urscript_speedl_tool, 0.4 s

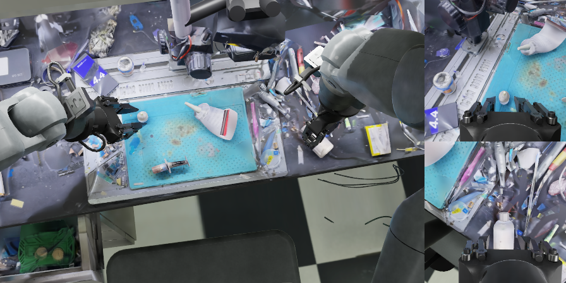R 216 1175 308, -2 98 -17, 73 13 67, 53. L -150 1176 355, 50 82 29, 50 0 -86, 35. Camera 1209, 0 97 25, 100 0 0

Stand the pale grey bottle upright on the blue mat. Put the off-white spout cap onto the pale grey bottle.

speedl(in_tool([0.001, -0.001, 0.021, 0.00, 0.00, 0.00]), a=5) # right
rq_move(107) # right
speedl(in_tool([0.000, -0.001, 0.014, 0.00, 0.00, 0.00]), a=5) # left
rq_move(152) # left
